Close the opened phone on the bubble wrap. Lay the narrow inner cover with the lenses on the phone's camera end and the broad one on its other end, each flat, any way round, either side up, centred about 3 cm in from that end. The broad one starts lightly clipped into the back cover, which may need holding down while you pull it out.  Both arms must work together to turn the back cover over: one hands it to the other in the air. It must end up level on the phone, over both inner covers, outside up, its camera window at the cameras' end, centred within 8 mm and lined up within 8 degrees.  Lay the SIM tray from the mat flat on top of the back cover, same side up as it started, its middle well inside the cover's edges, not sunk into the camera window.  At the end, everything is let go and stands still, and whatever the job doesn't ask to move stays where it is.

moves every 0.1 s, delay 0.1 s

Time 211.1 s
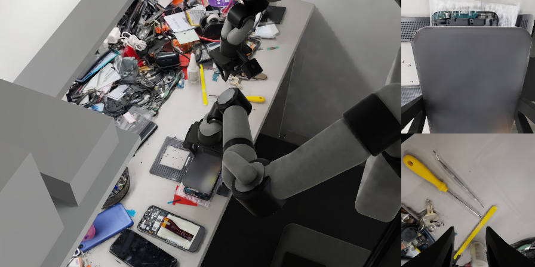C553 R513770506499600497422497437029e594684519 L501786451501600499594499466078e523699377

R501500503 L499523500
R502500504 L499520496
R502501504 L499509500
R501501504 L499503502
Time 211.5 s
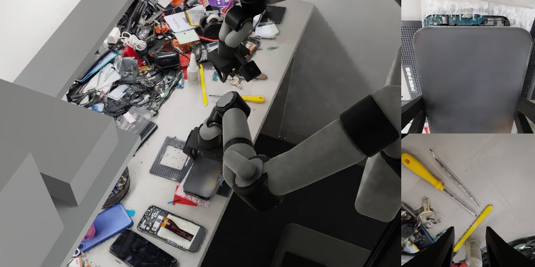C553 R513770507498600498422497437029e594684519 L501793450501600499594498467078e523703381

R501500502 L498501501
L498501500
hold
hold
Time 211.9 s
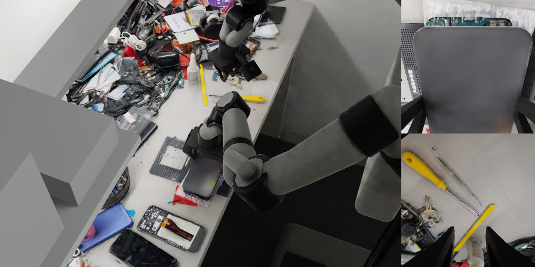C553 R513770507499600498422498437029e594684519 L500792451500600499594499466078e523703381

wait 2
L500504502
L499507505
L501508504
L502508503
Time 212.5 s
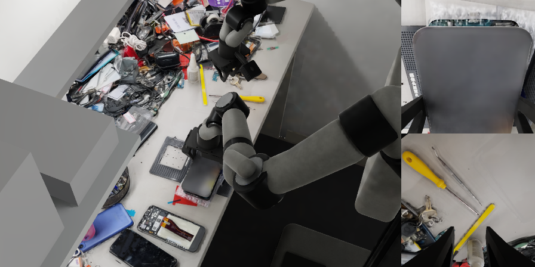C553 R513770507498600499422498437029e594684519 L500795452500600499594500466078e524704382

L501506501501501500500
L500505500
L500502499
hold
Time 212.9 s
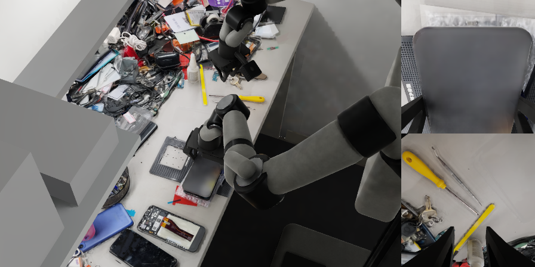C553 R513770507498600499422498437029e594684519 L500796453500600500594500465078e524705383

L499500499499500500514
L499500499499500500513
L500501499500500499509
hold
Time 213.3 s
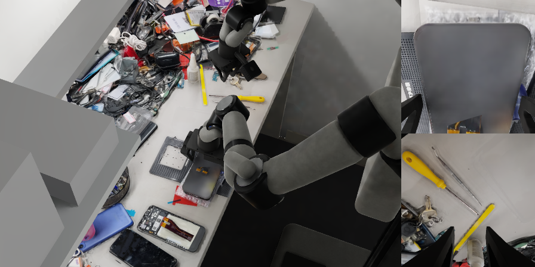C553 R513770507498600499422498437029e594684519 L500797452500600500594500465088e524705383

hold
hold
L501490500
L501481499
R494503494 L498469488
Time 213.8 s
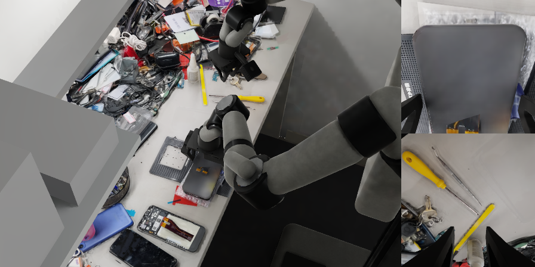C553 R513770507498600499422498437029e593684519 L500794452500600500593500464088e523703380

R488505487 L498465476
R475510471 L495472460
R465514461 L494481452
R462516454 L496485449
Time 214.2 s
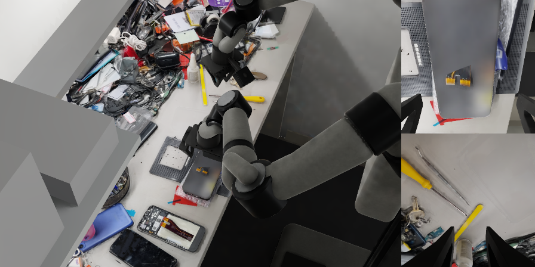C553 R504773499498600500422498438029e586688515 L499782440500600500593500464088e523693369

R462516452 L496484451
R462516454 L495483453
R462516454e464529466 L495483452
R466519456e467528463 L497483452
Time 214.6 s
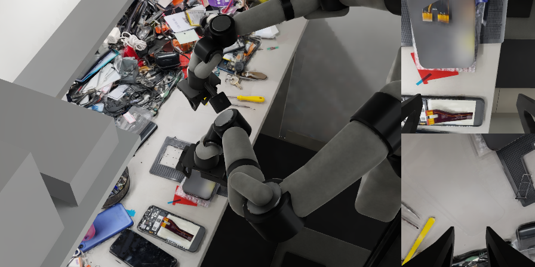C553 R489778483497600501422498437029e572697504 L498776421501600500593499464088e528683354

R470523457 L496483453
R482528469 L496484458
R490530478 L498486463
R497524487 L501490476
